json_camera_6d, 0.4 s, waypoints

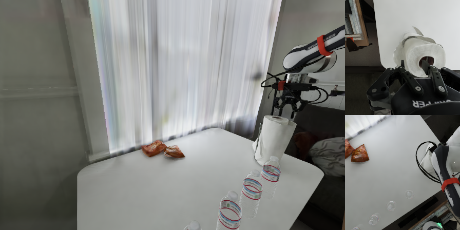R 620 3 756, 0 96 27, -55 -23 80, 51. Camera 533, 1 -96 -30
{"arm": {"position": [0.620, 0.003, 0.756], "rotation": [-0.832, 0.148, -0.534, -0.554, -0.230, 0.800], "gripper": 0.051}}

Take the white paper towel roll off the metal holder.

{"arm": {"position": [0.620, 0.033, 0.770], "rotation": [-0.833, 0.163, -0.529, -0.553, -0.253, 0.793], "gripper": 0.051}}
